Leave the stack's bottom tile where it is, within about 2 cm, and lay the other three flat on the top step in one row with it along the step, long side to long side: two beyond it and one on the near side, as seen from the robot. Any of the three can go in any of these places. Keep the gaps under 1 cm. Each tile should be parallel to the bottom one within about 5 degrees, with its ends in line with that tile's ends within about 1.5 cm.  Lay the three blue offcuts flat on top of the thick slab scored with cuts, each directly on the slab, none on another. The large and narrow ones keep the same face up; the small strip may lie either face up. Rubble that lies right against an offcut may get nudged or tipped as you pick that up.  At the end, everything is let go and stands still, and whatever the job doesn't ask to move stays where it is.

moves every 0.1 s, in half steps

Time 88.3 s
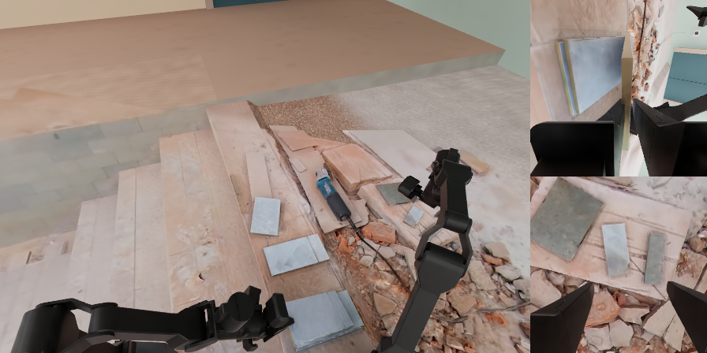C547 R629680384526594524567501425069 L513681299587547516545412515006

L503416503500500500494
L500444500
L503472500
L501492502
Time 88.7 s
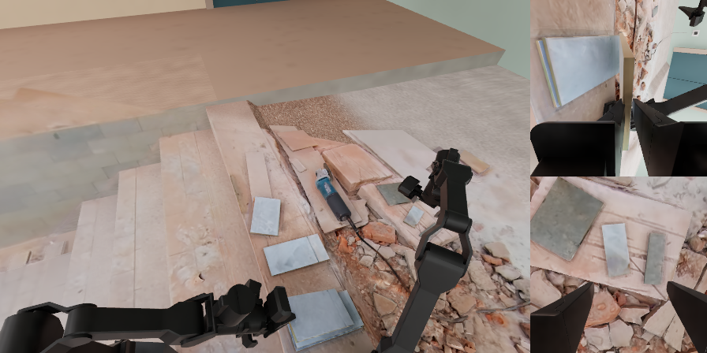C547 R629680384526594524567501425069 L513673299586549516546413516006

L501494502
L501496502
L503494500
L501494502
L502496499
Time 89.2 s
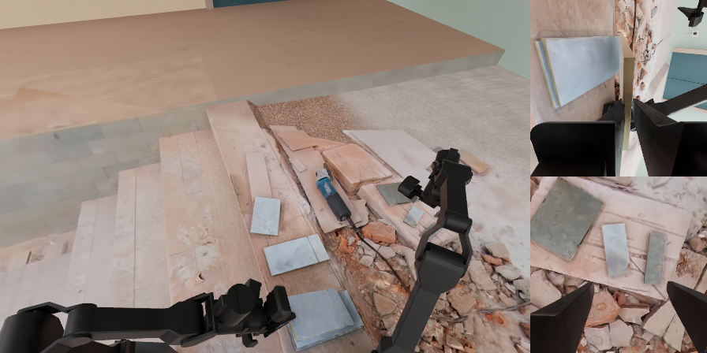C547 R629680384526594524567501425069 L513672299586548516546413516006

hold
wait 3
L500502487
L499512454
L496524416498504501495
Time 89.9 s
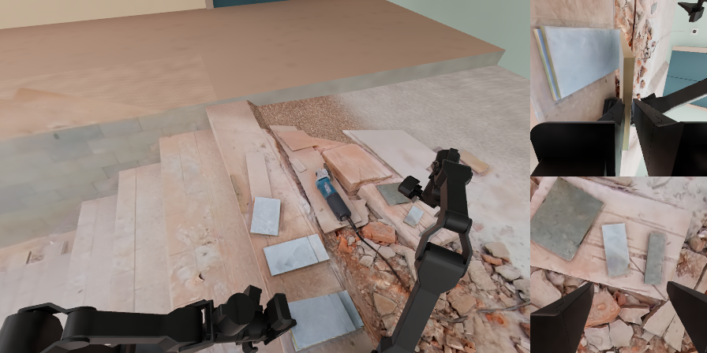C547 R629680384526594524567501425069 L513673293586548515546412515006

L490528392
L482528389497504500495
L477524405499504498495
L481516441
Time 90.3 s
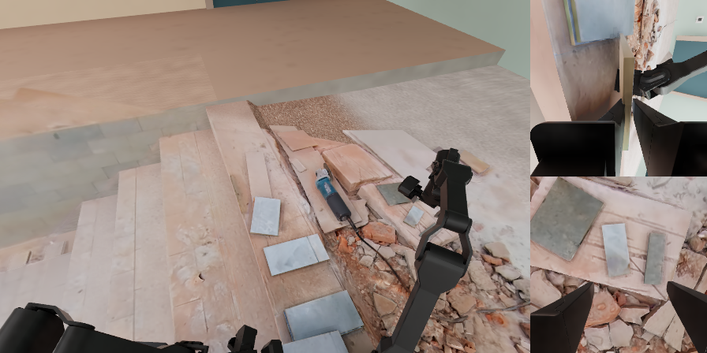C547 R629680384526594524567501425069 L511678274587548512546412514006

L490506475
L496502498
hold
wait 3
L504512502500502500506
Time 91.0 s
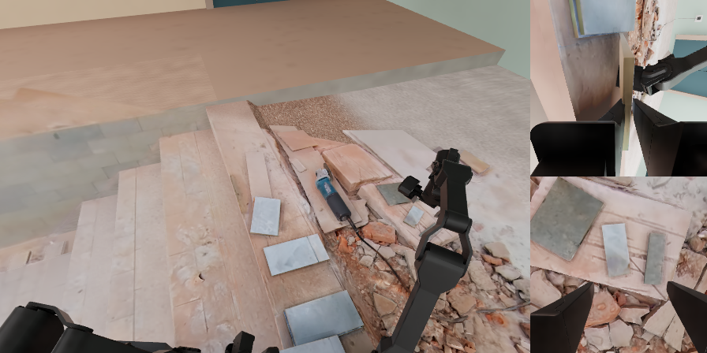C547 R629680384526594524567501425069 L509679272587547512546412513006

L508524504501504502500
L513530503
L511524501500504500500
L500524500
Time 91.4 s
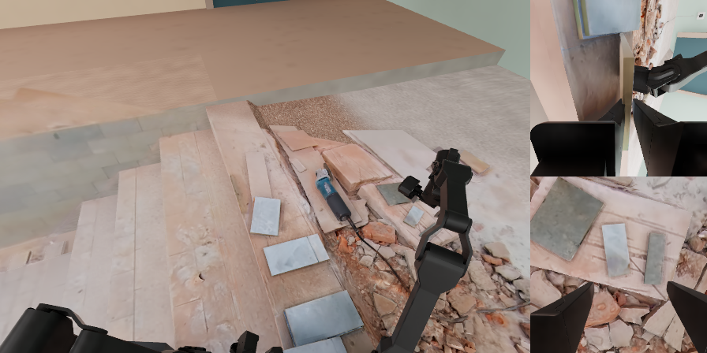C547 R629680384526594524567501425069 L511683272588547511546412512006

L492526499
L487530497
L489534496
L487532497
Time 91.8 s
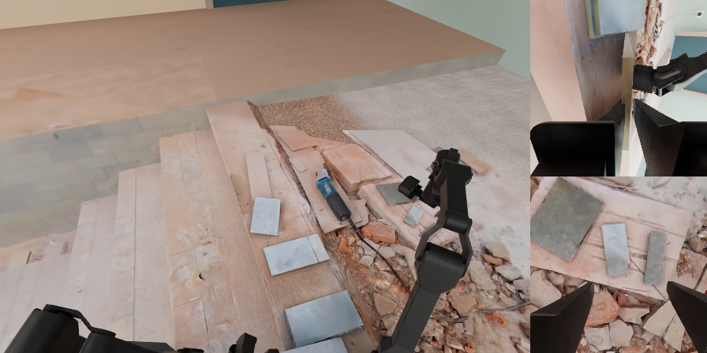C547 R629680384526594524567501425069 L510687272589545510544411512006

L486534496
L485534497
L485536497499500506500
L486536498
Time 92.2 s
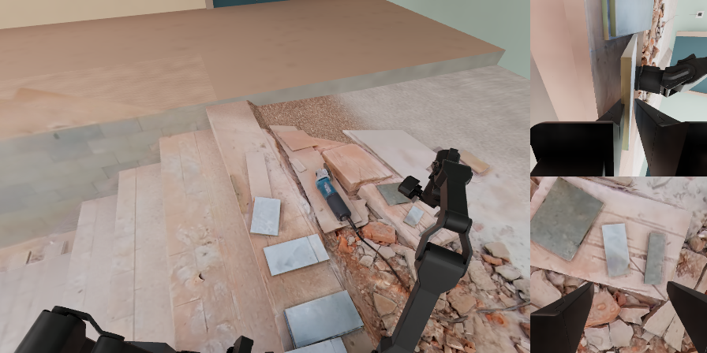C547 R629680384526594524567501425069 L508692272588545511544411512007

L486536496
L487536497
L489540499499502506500
L490540498498502507506
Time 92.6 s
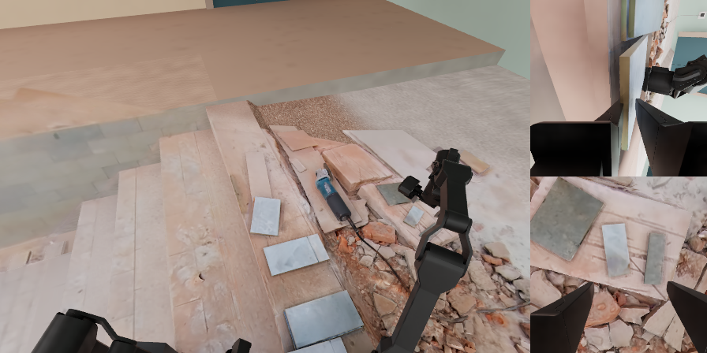C547 R629680384526594524567501425069 L506697271588546511545411512009

L490540498499500508500
L490542498499500508500
L490542498501500507500
L490538498499502506506
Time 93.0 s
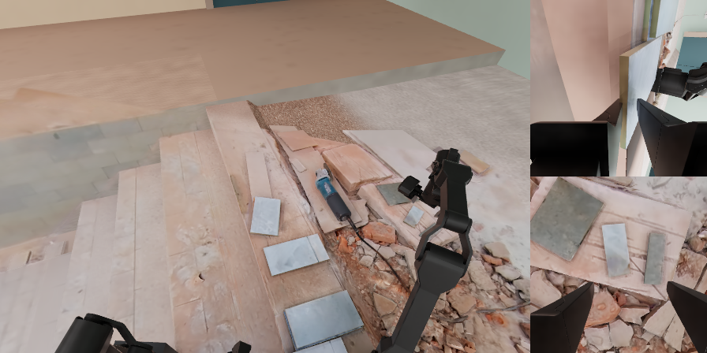C547 R629680384526594524567501425069 L506703271587548510547412512011

L490526500499500506520
L489516499499500506519
L482512497500500503540
L477508493500500500527
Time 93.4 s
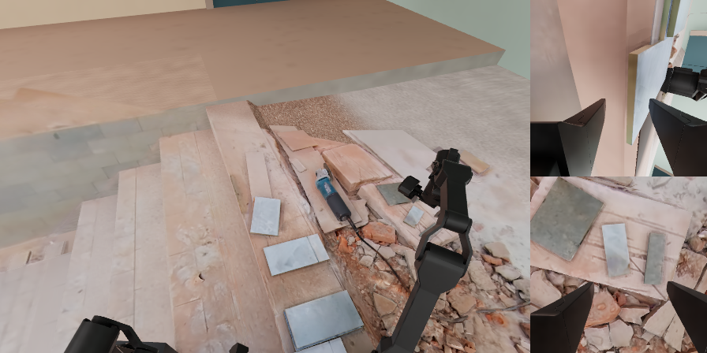C547 R629680384526594524567501425069 L503706270586550509549414513052

L474508487499500506537
L476510483498498510518
L475512482497498513510
L473510483499498511500
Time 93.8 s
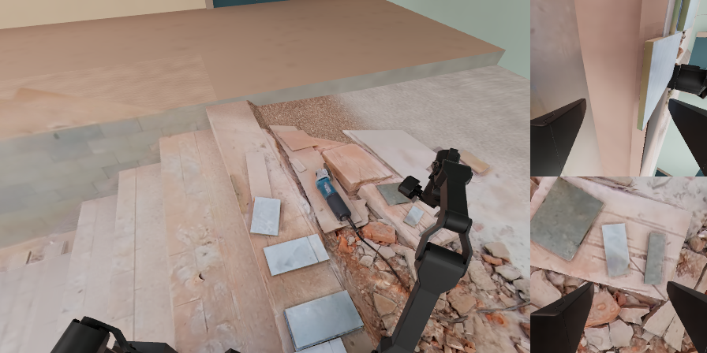C547 R629680384526594524567501425069 L498707267583555510553417514080

L480508488498500507500
L480508488498500507500
L479508486498498510500
L475510482499498511500
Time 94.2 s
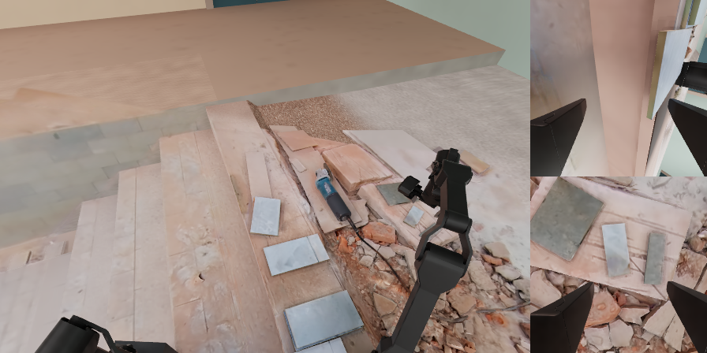C547 R629680384526594524567501425069 L494708264580559509557420516080

L475510482499498511500
L483506488498498507500
L496514498
L507524505
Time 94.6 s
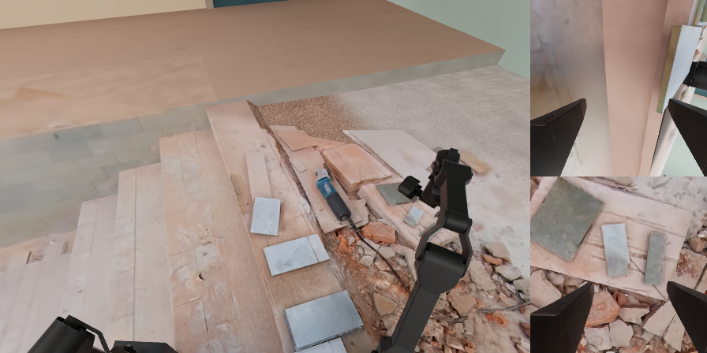C547 R629680384526594524567501425069 L492710262578562510560422518080

L516520507
L523510507
L526504507
L522504508
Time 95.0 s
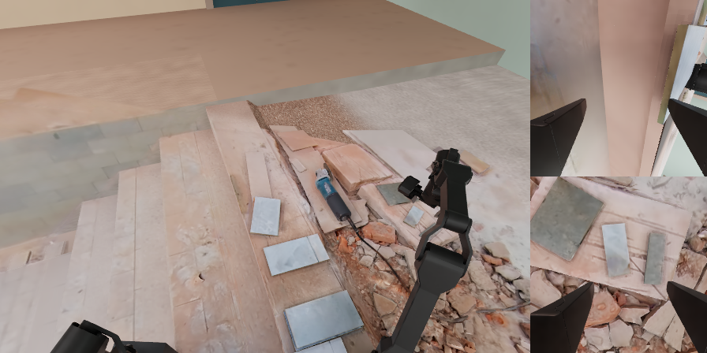C547 R629680384526594524567501425069 L497711264578562510560422518080

L525504508
L526504510
L526504510
L522506508
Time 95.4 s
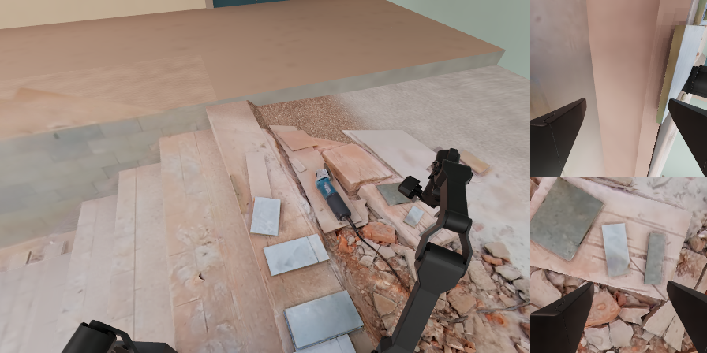C547 R629680384526594524567501425069 L503711265578561510559421518080

L523506507
L525506508
L525506508
L521508506
